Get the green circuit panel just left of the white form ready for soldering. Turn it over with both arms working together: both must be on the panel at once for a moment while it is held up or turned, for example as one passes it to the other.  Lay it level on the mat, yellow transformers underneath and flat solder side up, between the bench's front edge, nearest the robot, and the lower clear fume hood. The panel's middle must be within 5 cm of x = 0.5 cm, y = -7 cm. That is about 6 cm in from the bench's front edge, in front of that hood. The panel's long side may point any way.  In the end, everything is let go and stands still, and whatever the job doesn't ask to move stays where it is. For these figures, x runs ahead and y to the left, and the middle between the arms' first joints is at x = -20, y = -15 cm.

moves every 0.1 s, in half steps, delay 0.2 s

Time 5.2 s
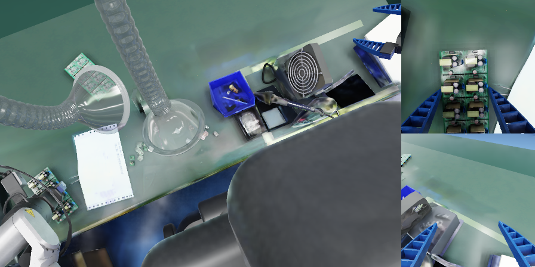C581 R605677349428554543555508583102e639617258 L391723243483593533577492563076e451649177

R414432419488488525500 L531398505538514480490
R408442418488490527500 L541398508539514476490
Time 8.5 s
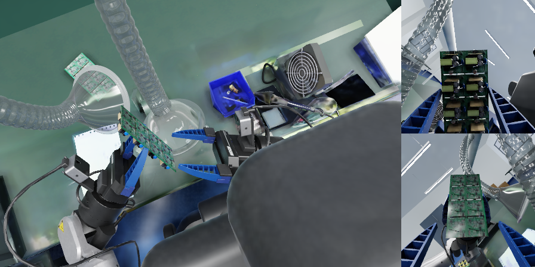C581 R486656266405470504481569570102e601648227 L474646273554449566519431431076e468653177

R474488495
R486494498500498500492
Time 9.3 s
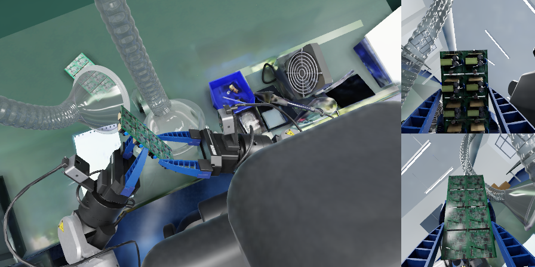C581 R479653266405470503480569570076e600650231 L474646273554448566519431430076e468653177

R500500500502500501486
hold
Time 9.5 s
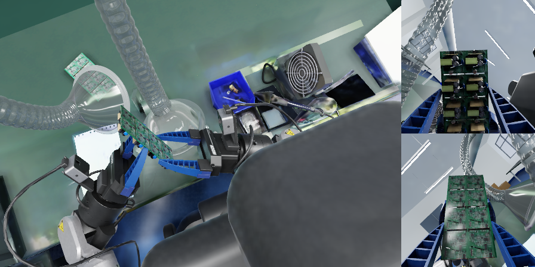C581 R479653266405470503480569570076e600650232 L474646273554448566519431430076e467653177

hold
hold
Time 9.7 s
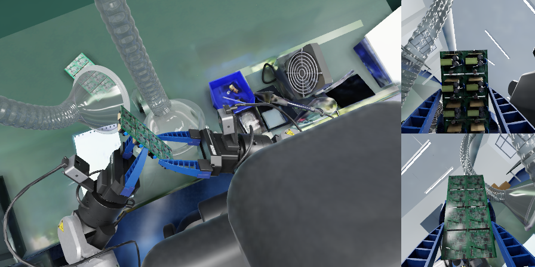C581 R479653266405470503480569570076e600650232 L474646273554448566519431430076e467653177

hold
L501502498500500500519
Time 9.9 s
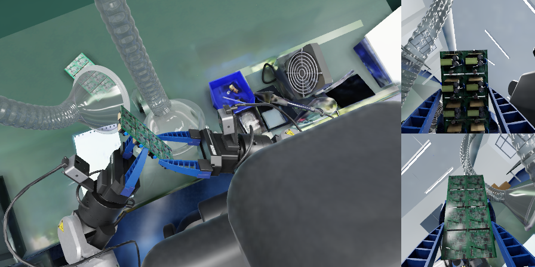C581 R479653266405470503480569570076e600650232 L474646273554448566519431430076e467653177

L501502498500500500519
L500500500500500500514
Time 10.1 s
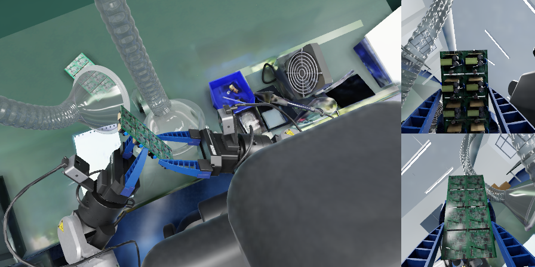C581 R479653266405470503480568571076e600650232 L474646273554448566519431430079e467653177

hold
hold
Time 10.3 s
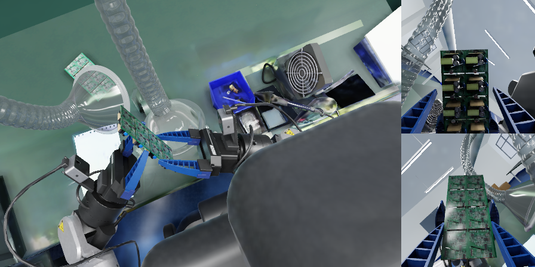C581 R479653266405470503480568571076e600650232 L474646273554448566519431430093e468653177

hold
hold
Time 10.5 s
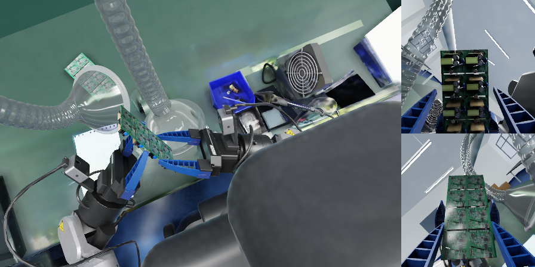C581 R479653266405470503480568571076e600650232 L474646273554448566519431430093e467653177

R510500498502494496490 L485512484499498502500
R520500496505490494490 L469522471
R536506492512484488490 L444532459490492517500e448470459
R548512491516480483490 L430536457483488532500e436454438
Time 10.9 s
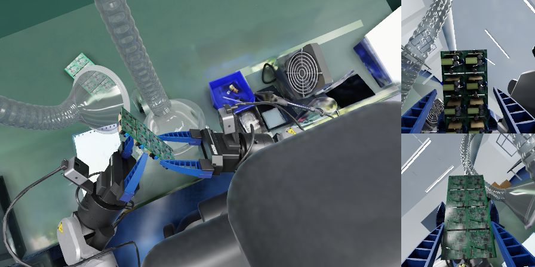C581 R481654265404472499479568570076e603649235 L472648270554449567520431431093e465652175

R564526490525472479490 L419538452477486540500
R573536485531468477490 L406534455478482543500
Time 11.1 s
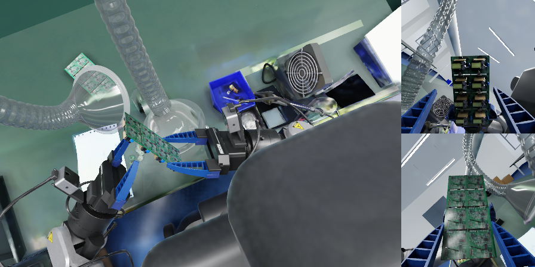C581 R485655264403478491478566572076e609647240 L465652265557459572531430436093e460648170

R572554487533468476490 L407528462479484541500
R566564486533468476490 L413522469481486537500e449440457
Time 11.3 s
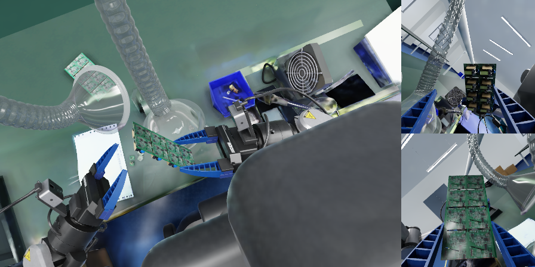C581 R493659262403488477475560576076e615644247 L456655261557474578545431444093e455643165

R560580490535472476490 L431516477487488529500e456446467
R552588491537474477490 L446512480488492521500
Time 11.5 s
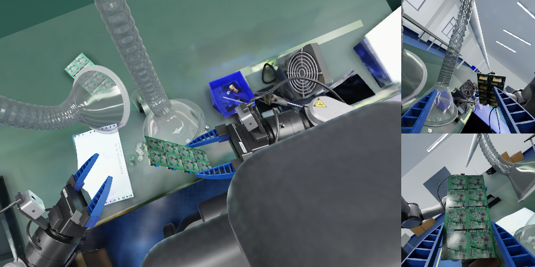C581 R500665260406499466471554579076e619641254 L447658258555487582557434451093e451638161

R544598491539476478490 L466508487492494514500
R535604496540476479490 L475504493495496511500
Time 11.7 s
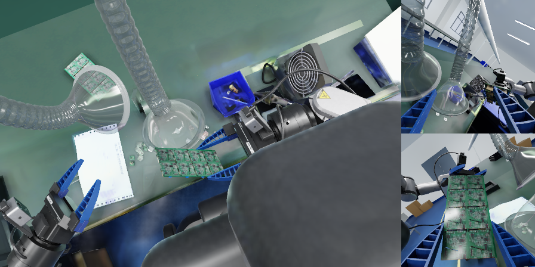C581 R505675259410512458467546583076e621638259 L442659256554494584563437455093e447634158

R522612499540480479490 L490502498
R513616506541486482490 L494500499e485482495
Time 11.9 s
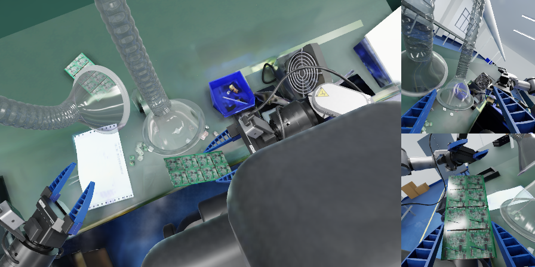C581 R509686259416526453463536586076e621637263 L439659255553498585566438457093e447632157

R494616513543492482490 Le485482495
R480616519544496481490
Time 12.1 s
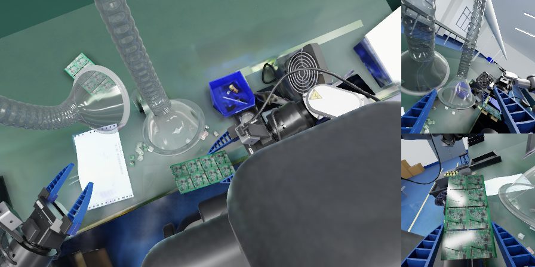C581 R511698260421539454460524589076e619638265 L438659255552498585567439457093e445631157

R469594521538500484490
R464578521532504488490
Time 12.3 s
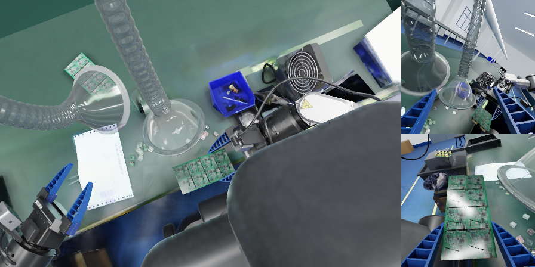C581 R510711262425553460461513591076e616640266 L439659255553498585567439458093e445630157

R468558518521504492490
R472546514513504495490 Le488486497
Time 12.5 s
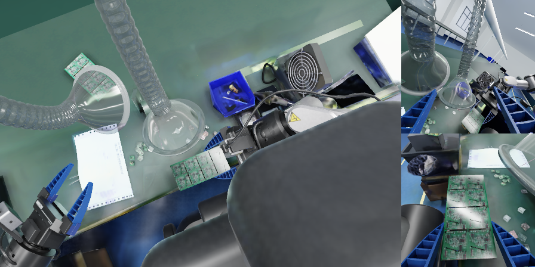C581 R507719265427561468462503593076e613642266 L439660255552498585567439458093e445630156

R476534513505502498490 Le486484496
R481528507
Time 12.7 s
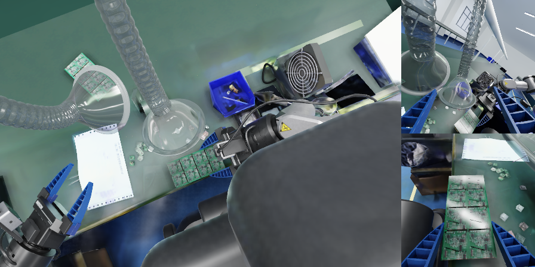C581 R505723266428563471463500593076e610644266 L438659255552498585567439458093e444629156

R488520508
R494516504
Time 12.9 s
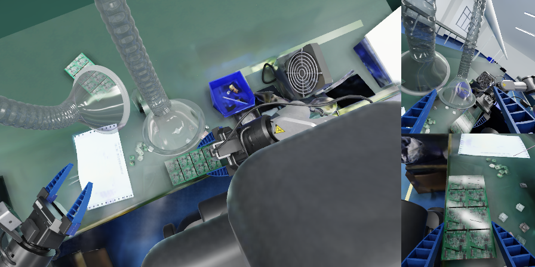C581 R503727267428564472463499593076e607645266 L438659255552498585567439458093e443628156

R495508502
R496506500
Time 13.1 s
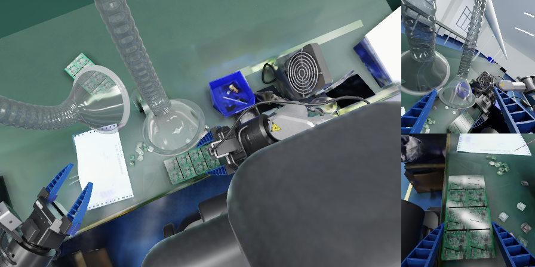C581 R503729267429564472463499593076e605646266 L439659255552498585567439458093e443628156

R494500499 Le488486497
R496498500 Le490488498
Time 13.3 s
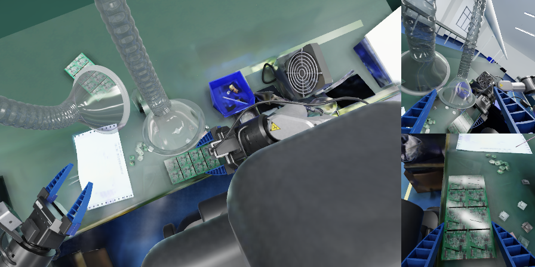C581 R502730267429564472463499593076e605646266 L438659255552498585567439458093e443628156

R496498500
R496498500
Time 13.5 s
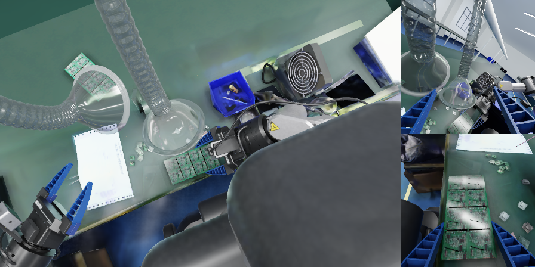C581 R502730267429564472463500593076e605647266 L438659255552498585567439458093e442627156

hold
hold
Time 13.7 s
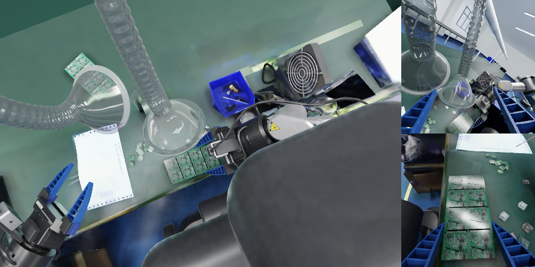C581 R502730267429564472463500593076e605647266 L439660255552499585567439458093e442627156

hold
hold
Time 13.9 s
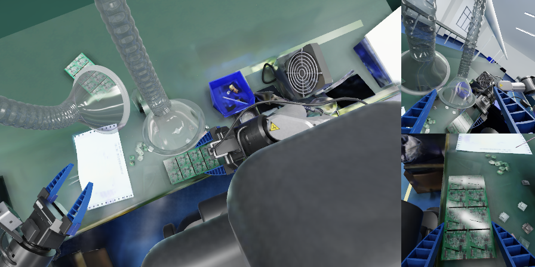C581 R502730267428564472463499593076e605647266 L438659255552498585567439458093e442627156

hold
R500500500500500500516
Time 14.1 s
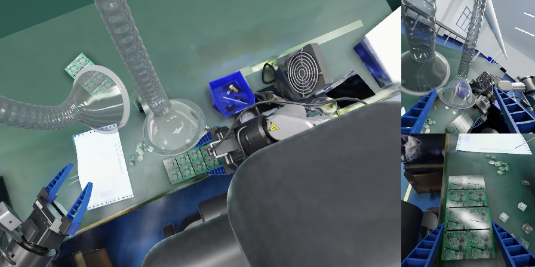C581 R502730267428564472463499593076e605647266 L438659255552498585567439458093e442627156

R500500500500500500516
R500500500500500500513
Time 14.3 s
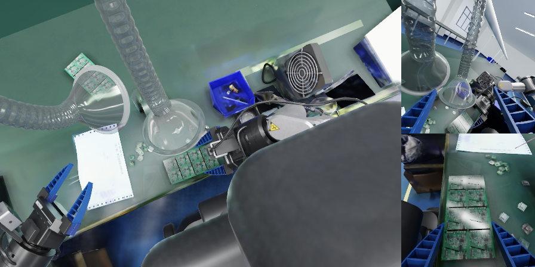C581 R502730267428564472463499593079e604647266 L438659255552498585567439458093e442627156

hold
hold
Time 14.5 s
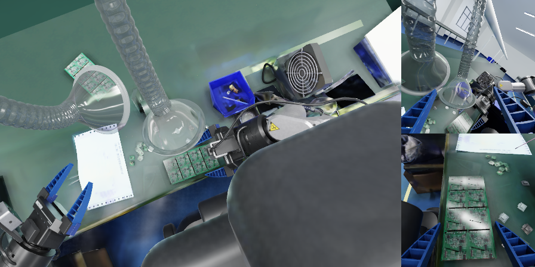C581 R502730267428564472463499593091e604647266 L438659255552498585567439458093e442626156

hold
hold
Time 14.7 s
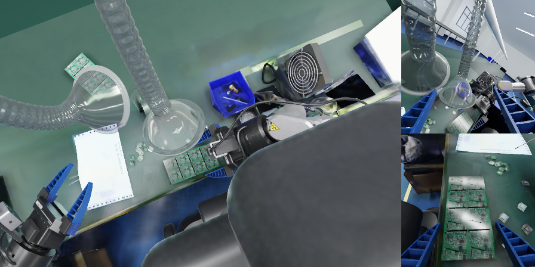C581 R502730267428564472463499593092e605646266 L438659255552498585567439458093e442626156

R514490504
R525478507
R548464511
R559452511
